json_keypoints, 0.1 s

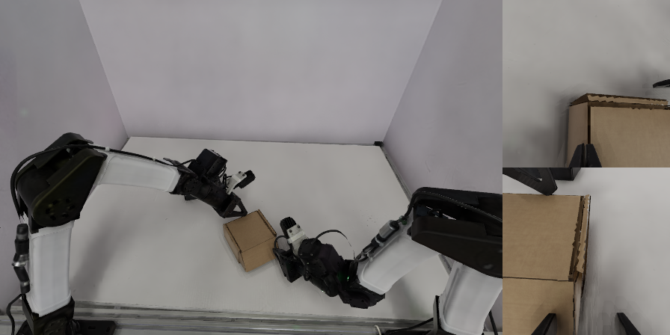R 227 -87 36, 74 48 -48, 55 -84 0, 43. L 319 29 72, 11 -68 -73, -80 -49 34, 0. Camera -172 1 675, 75 1 -66, 2 -100 1
{"right": {"points": [138.5, -144.3, 94.2, 209.4, -60.5, 36.3, 244.1, -113.6, 36.5]}, "left": {"points": [305.8, 110.3, 158.7, 310.5, 23.8, 75.0, 326.6, 33.7, 68.2]}}

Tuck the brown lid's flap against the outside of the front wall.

{"right": {"points": [139.3, -142.8, 96.0, 210.0, -58.6, 38.4, 245.0, -111.8, 38.8]}, "left": {"points": [305.8, 110.4, 158.5, 310.5, 23.8, 75.0, 326.6, 33.6, 68.2]}}
